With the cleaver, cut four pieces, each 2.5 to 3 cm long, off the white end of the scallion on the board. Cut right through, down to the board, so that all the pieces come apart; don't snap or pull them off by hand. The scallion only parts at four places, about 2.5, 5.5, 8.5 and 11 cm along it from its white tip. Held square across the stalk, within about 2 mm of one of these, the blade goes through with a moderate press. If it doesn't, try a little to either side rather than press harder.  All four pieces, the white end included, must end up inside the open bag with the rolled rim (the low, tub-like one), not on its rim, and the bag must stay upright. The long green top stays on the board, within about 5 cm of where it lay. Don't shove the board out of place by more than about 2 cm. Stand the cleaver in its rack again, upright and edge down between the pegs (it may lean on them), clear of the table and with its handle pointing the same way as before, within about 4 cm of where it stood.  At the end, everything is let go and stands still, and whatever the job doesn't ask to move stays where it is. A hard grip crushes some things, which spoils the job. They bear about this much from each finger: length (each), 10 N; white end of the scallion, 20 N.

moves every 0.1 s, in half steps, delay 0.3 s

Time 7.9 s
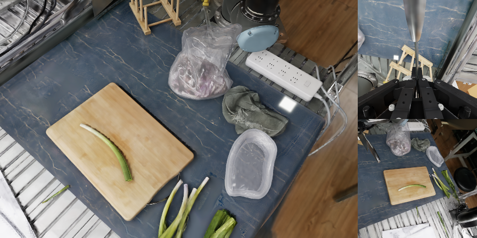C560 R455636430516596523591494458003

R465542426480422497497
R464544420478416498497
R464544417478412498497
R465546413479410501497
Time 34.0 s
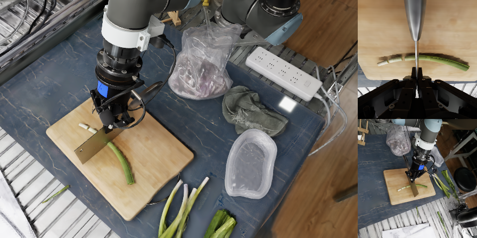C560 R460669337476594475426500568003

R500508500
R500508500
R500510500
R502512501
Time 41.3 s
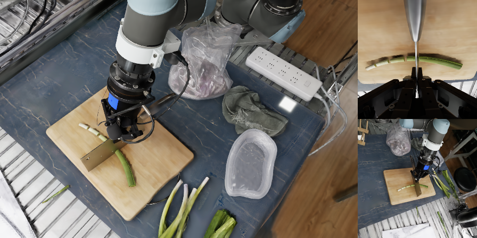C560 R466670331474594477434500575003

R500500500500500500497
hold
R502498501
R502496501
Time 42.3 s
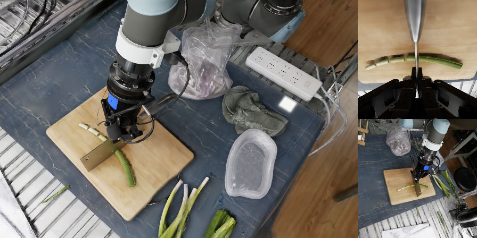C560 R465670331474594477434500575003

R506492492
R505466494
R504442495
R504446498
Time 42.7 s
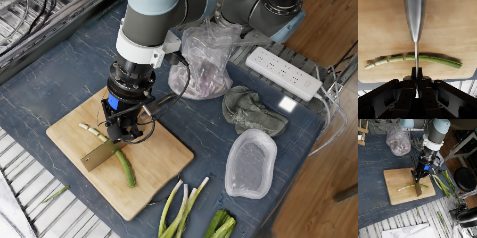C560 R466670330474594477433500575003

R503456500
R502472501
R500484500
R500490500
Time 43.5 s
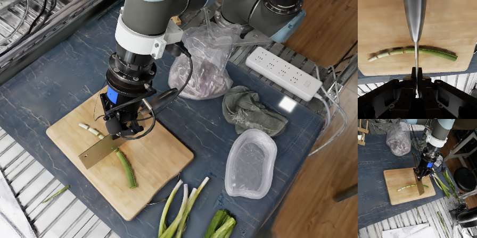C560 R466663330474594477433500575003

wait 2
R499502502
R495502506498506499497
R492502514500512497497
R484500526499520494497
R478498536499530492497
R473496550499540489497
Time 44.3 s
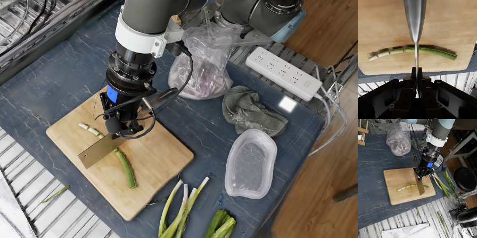C560 R466662330474594477434500575003

R465492559497548487497
R461490571497558485497
R456490583498566483497
R456488593497574482497
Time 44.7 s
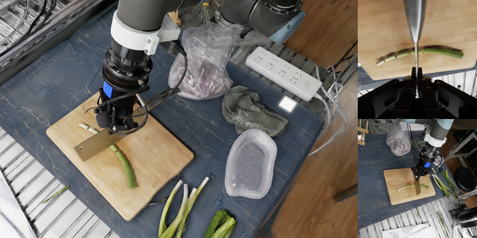C560 R464662335474595480445503583003

R454486605498580480497
R455484613498588480497
R458482620498594480497
R460480627498600480497
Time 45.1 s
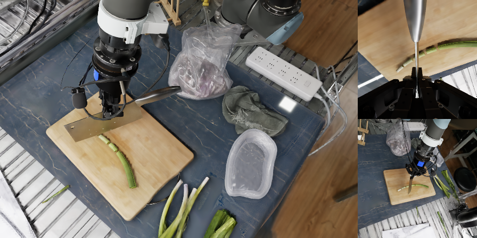C560 R458661345477596486471507595003

R463478635499604482497
R470476640499608482497
R475474646501612483497
R482470650503614484497
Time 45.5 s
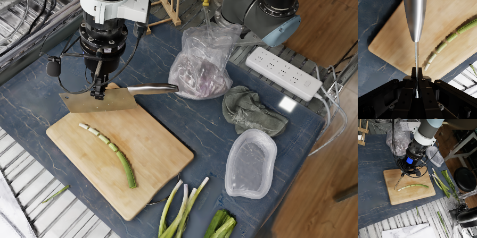C560 R453659359481598494511508599003

R488468652503618484497
R495466653504620485497
R504464652506620487497
R512464651507620488497
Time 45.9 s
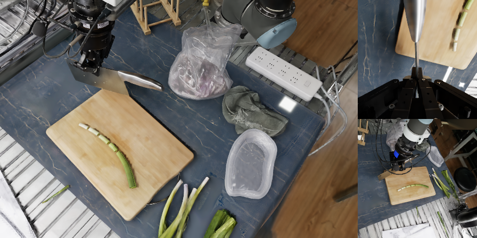C560 R450656377487599502555506583003

R519462649509620489497
R526460644512620489497
R534458640512618489497
R539456634513616490497
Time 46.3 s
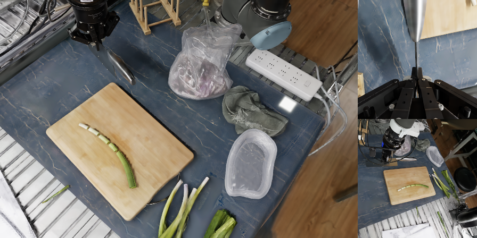C560 R450653395496600509589500546003

R544456628515614491497
R549456621516610493497
R552456614516606493497
R553456607519602492497
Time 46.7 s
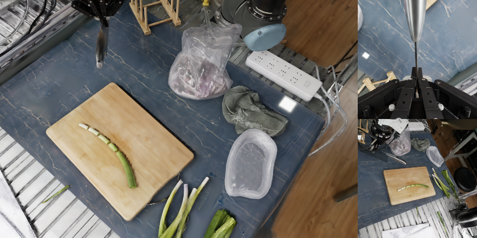C560 R454648412506599513600494498003

R555456598519596492497
R554458589519590492497
R554460579518584494497
R552462573518576494497
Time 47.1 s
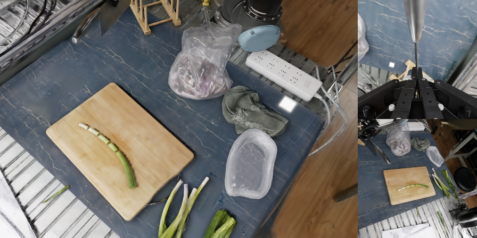C560 R460643426516598516589493455003

R550464563517570495497
R546468555514562496497
R540472545514554496497
R534476538511544496497
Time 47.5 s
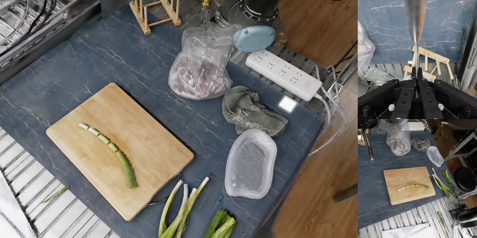C560 R466638435524596516568495427003

R527480530508534496497
R519484521507524498497
R513490513504516498497
R507494508503510500497
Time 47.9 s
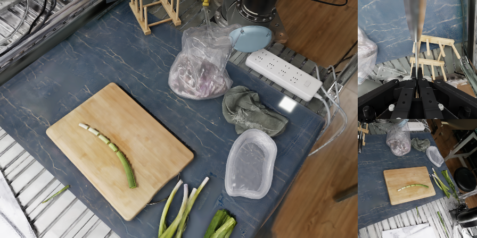C560 R471635440529594516551499414003

R505496504
R503496503
hold
hold
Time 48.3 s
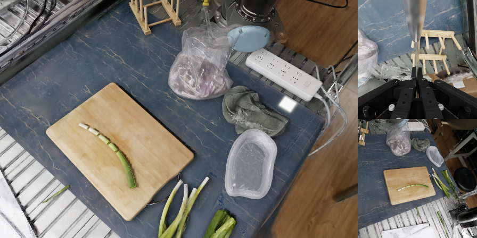C560 R472634442530594515546500411003

hold
hold
hold
hold
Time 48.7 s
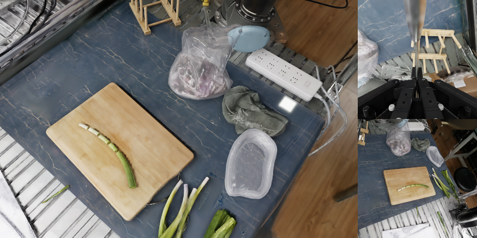C560 R473634442530594515545500411003

R502512501
R511538509502498501497
R525576517506498502497
R544618528510498503497
R561654536513500506497
R575676540515500507497
R584682542515500507497
R582668538515500507497
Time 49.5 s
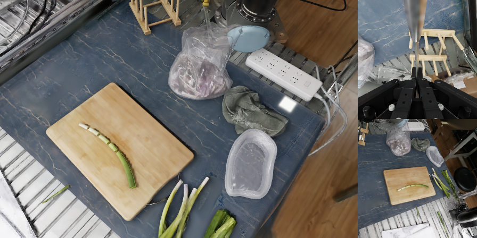C560 R476643445529594518545503411003

R570634531511500506497
R549590519507500503497
R532554511
R516530505
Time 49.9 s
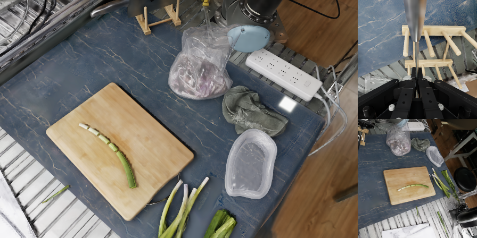C560 R485664449526593524545510411003

R509516502
R504508501
R503506500
R503504500
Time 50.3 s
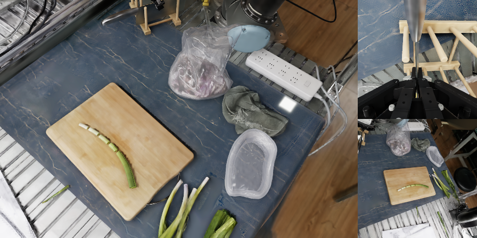C560 R489670451525593526545512411003

hold
hold
hold
hold
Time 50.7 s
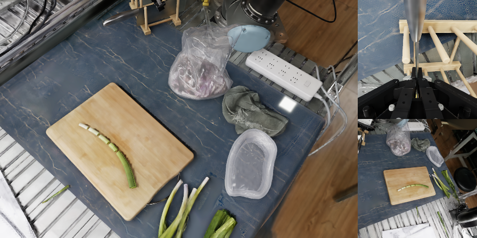C560 R489671451526593526545512411003

R500498500500500500526
R500498500500500500526
R500498500500500500526
R500498500500500500526
R500498500500500500518
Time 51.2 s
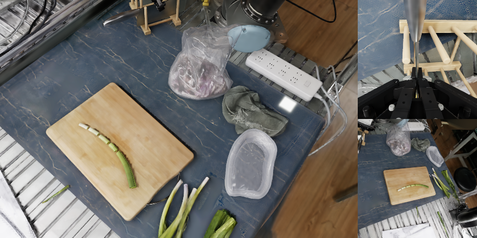C560 R489671451525593526545512411003

hold
hold
hold
hold
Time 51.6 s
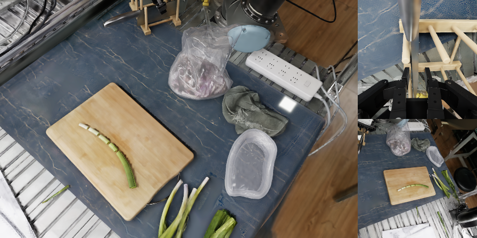C560 R490671451526593526545512411029

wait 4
R494488498
R491474495
R482440491496500499500
R474412487493500497500
R457394481487500494500
R440382475483500492500
R448410479486500492500
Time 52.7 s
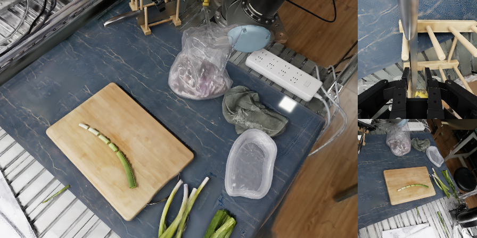C560 R488666450525593525545512411029

R461438484489500494500
R476466491494500495500
R488484496
R494494498
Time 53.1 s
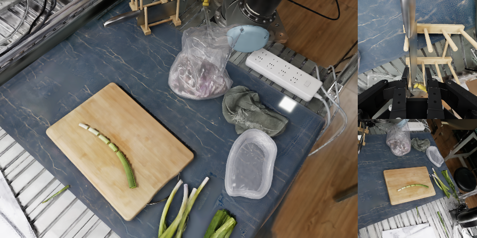C560 R482653448528594520545505411029

hold
hold
hold
hold
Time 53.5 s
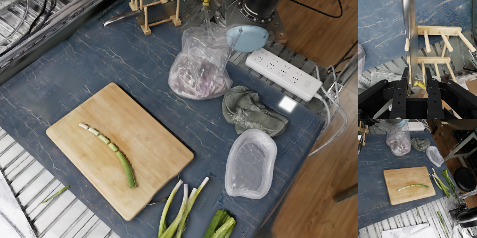C560 R480651447529594518545503411029

hold
R497502497500502503500
R486502492502504504500
R469506478504510508500
R447510460504516511500
R424512441506524515500
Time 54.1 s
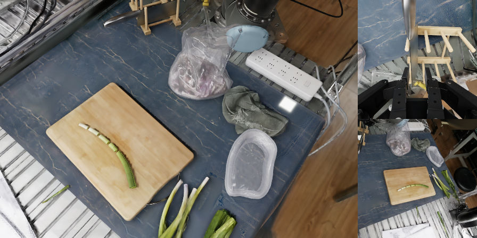C560 R480651447529594518545503411029

R402516421507530521500
R385522400507536523500
R373528377506542525500
R365534355504546527500
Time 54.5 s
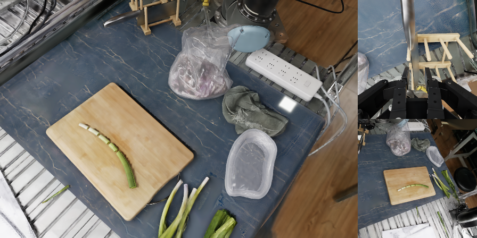C560 R473653442526595518538507408029

R361540334502550530500
R363544316500552528500
R368550297497554529500
R378554284494556526500
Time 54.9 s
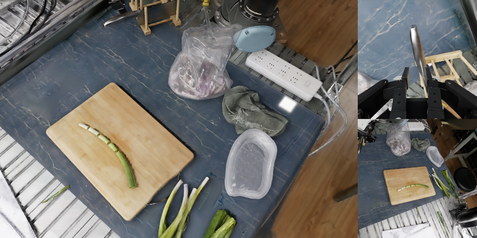C560 R458656427519597516520513403029

R392558274493556525500
R405560270491556524500
R420562271488554521500
R435560278488550518500
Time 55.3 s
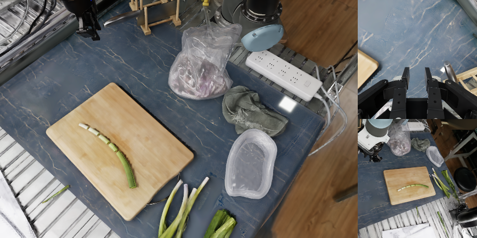C560 R442662403511599512496513401029

R450558291487546516500
R464554309487540513500
R475548333490534510500
R484540364489528507500
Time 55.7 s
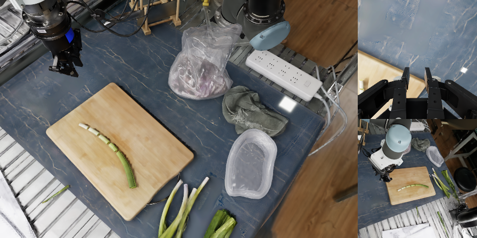C560 R432670376504600506473507404029

R491528400493520505500
R496518435495512503500
R497510462497508500500
R499504479
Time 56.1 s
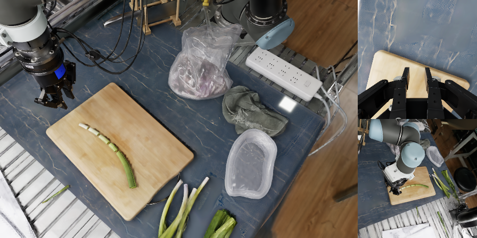C560 R429675357501600501460501408029

R500502490
R501500496
hold
hold
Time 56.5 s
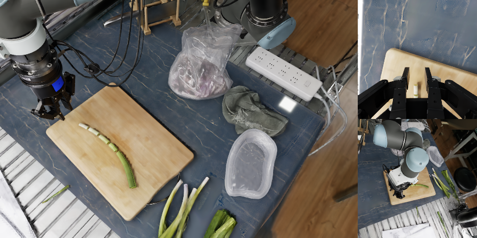C560 R429676353500600500457500410029

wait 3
R523514488499498502500
R568536467499494502500
R591548457499492502500
R581540463500494500500
R557528474
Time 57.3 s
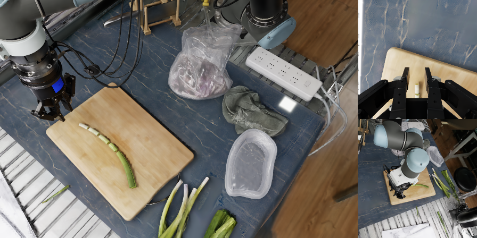C560 R431678352501600500457500410029

R534516486
R516506493
R507502498
hold
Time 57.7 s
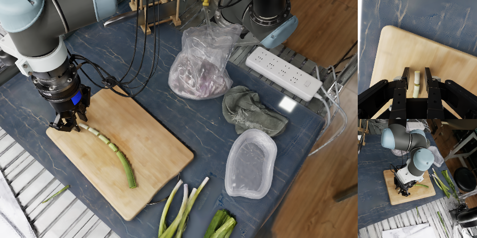C560 R440682347501600500459500409029

hold
hold
R499500502
hold
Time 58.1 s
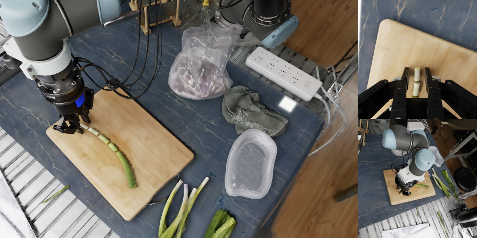C560 R441683347501600500460500409029

R499502502
R499504502
R500504500
R500504500
R500504500
R500506500
R500506500
R500506500
R500506500
R500506500
R500508500
R500506500
R500506500
R500504500
R500504500
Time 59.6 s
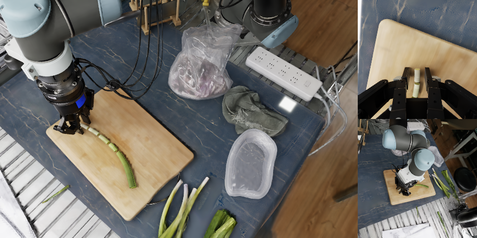C560 R441684347500600500460500409029

R500500500
hold
R500498500
hold
R502498501500500500480
R502498501500500500480
R502498501500500500480
hold
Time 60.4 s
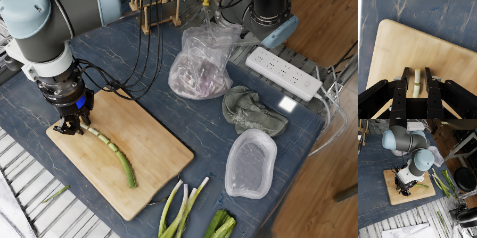C560 R440684347500600500460500409029

R500500500
R500500500500500500511
R500500500500500500511
R500500500500500500511
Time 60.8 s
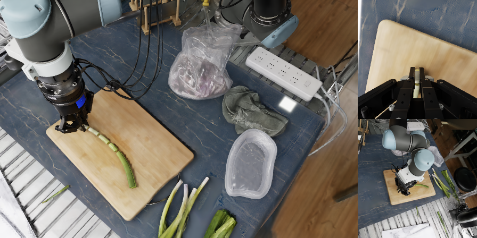C560 R440684347500600500460500409010

R498476499500500500511
R496452499500500500505
R513416500
R527386499
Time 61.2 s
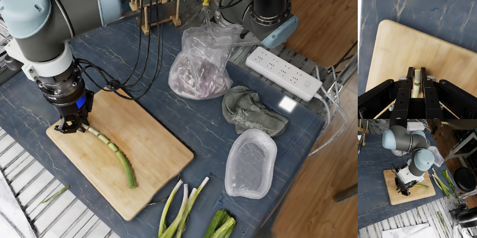C560 R440684347500600500460500409021

R561368500499498502500
R592362500499496502500
R617360502
R597392501
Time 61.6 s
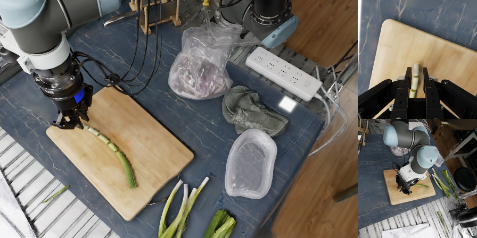C560 R442675347501600500460501408021

R606392503499496502500
R576424502
R554446503
R533468501
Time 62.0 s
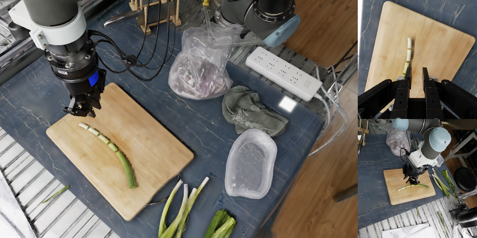C560 R455660347500600500461500408021

R517482501
R510490500
R506492499
R504494501
